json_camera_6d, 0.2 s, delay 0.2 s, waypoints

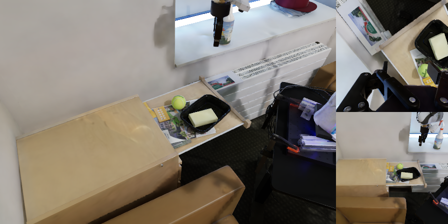R 204 -301 1006, 2 71 70, -14 70 -70, 77. Camera 762, 0 -69 -72
{"arm": {"position": [0.204, -0.301, 1.006], "rotation": [0.990, 0.085, -0.116, -0.142, 0.696, -0.703], "gripper": 0.077}}

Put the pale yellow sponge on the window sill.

{"arm": {"position": [0.180, -0.163, 0.977], "rotation": [0.988, -0.115, 0.100, 0.153, 0.715, -0.682], "gripper": 0.078}}
